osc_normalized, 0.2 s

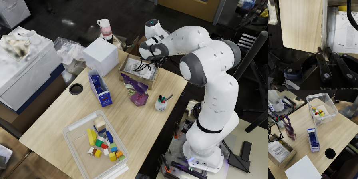R 397 -372 125, -17 -6 -98, 98 5 -17, 19. Camera 144 478 1163, 25 -49 -83, -89 -45 0

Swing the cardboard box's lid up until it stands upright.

[0.000, 0.001, 0.002, -0.004, -0.002, 0.000, 0.93]
